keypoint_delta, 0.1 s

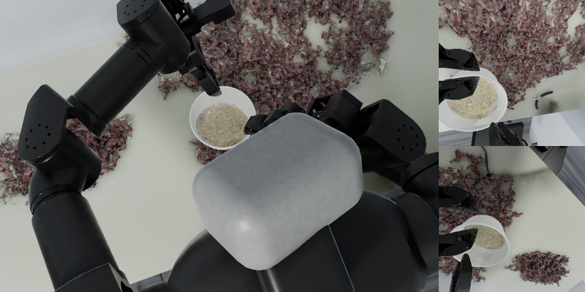R 74 1006 200, -49 87 5, -72 -44 53, 30. L -6 1036 312, 45 83 -34, 22 -47 -86, 8. Camera 1162, 0 98 18, 100 0 0

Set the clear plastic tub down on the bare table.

R547489512507502487502504498 L496500495498503508502496494
